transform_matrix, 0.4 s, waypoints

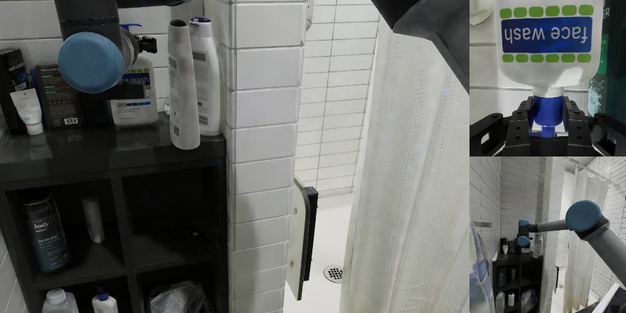R 774 332 466, 94 -33 -6, 33 94 0, 28. Camera -4 467 585, 81 -39 -44, -43 -90 0
matrix: -0.054 0.331 0.942 0.774 0.019 0.944 -0.330 0.332 -0.998 0.000 -0.057 0.466; gripper: 0.028

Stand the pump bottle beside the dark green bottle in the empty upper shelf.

matrix: -0.054 -0.035 0.998 0.604 -0.001 0.999 0.035 0.369 -0.999 0.001 -0.054 0.469; gripper: 0.000
